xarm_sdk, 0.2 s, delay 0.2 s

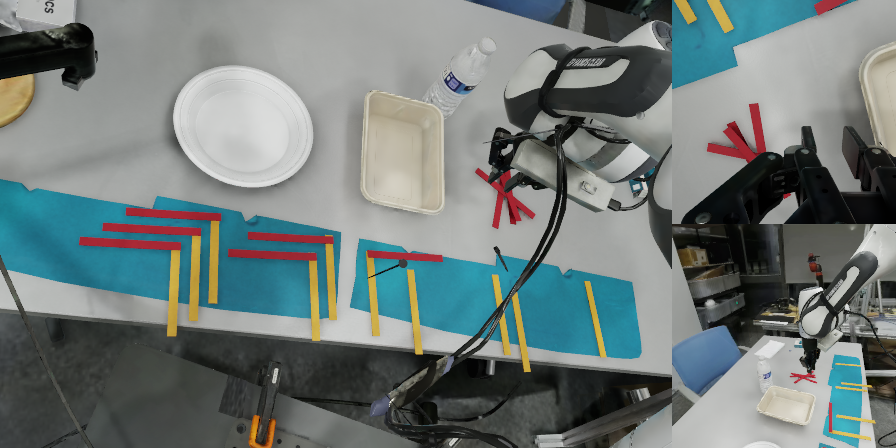R 611 -133 142, -1 0 -100, 11 99 0, 27. Camera 53 246 865, 45 -17 -88, 27 -91 31
arm.set_servo_cartesian([610.7, -132.9, 141.8, -179.7, -0.4, 173.7])
arm.set_gripper_position(260)

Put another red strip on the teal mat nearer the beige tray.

arm.set_servo_cartesian([680.1, -180.8, 127.9, -180.0, -0.1, 196.0])
arm.set_gripper_position(252)
